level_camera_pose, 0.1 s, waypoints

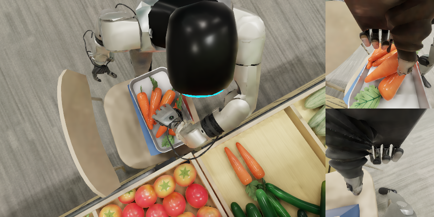R -233 1014 256, 57 78 -24, 82 -57 9, 72, tips -17 -65 142, -16 -158 135, 5 -90 98, 16 -93 90, 31 -98 80. L 24 879 67, 8 99 -11, -74 13 66, 60, tips -22 70 139, -21 146 134, -3 95 93, 11 100 86, 25 101 78. Camera 1159, 0 99 11, 100 0 0
R442753314557578476582443509072t500500500i500500500m500500500r500500500l500500500 L506720267508599489426513566060t500500500i500500500m500500500r500500500l500500500

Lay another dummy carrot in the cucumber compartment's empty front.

L507724266509599490425513565058t501501500i501499500
